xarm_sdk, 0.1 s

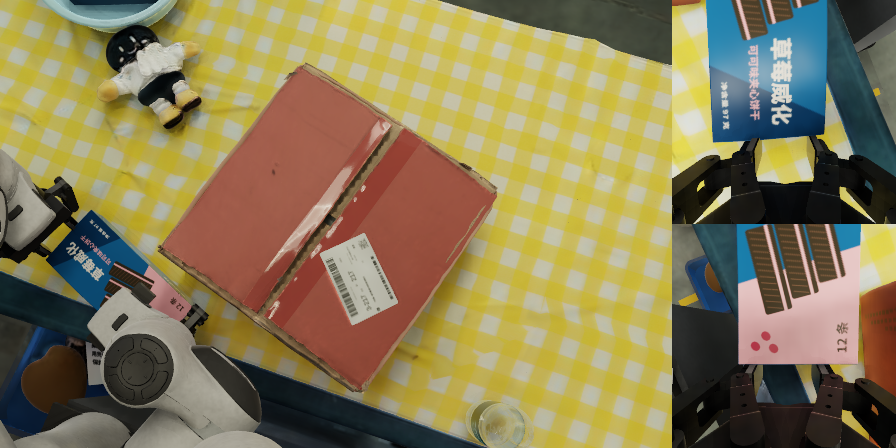R 205 190 68, 7 15 -99, 93 -36 1, 45. L 288 412 71, -12 -14 -98, -92 38 5, 41. Camera 248 -42 1102, 19 7 -98, 35 -94 0
right.set_servo_cartesian([204.6, 189.7, 67.6, 179.6, -9.5, 68.7])
right.set_gripper_position(450)
left.set_servo_cartesian([288.0, 411.9, 71.3, 176.8, -10.0, -111.7])
left.set_gripper_position(414)

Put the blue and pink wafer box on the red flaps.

right.set_servo_cartesian([208.2, 190.3, 92.7, 179.8, -9.9, 68.5])
right.set_gripper_position(454)
left.set_servo_cartesian([289.2, 403.1, 91.0, 180.2, -12.1, -111.3])
